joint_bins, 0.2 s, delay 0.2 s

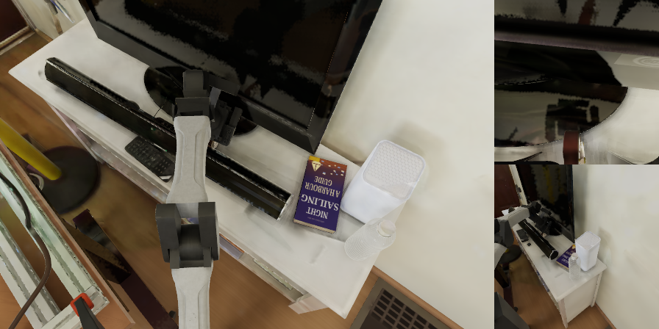R joints 39 156 150 -53 16 24, 486 352 36, 55 10 -83, 18 -98 0, 74. Camera 145 20 777, 38 25 -89, 58 -81 2

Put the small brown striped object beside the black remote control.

128 127 126 129 128 128 255
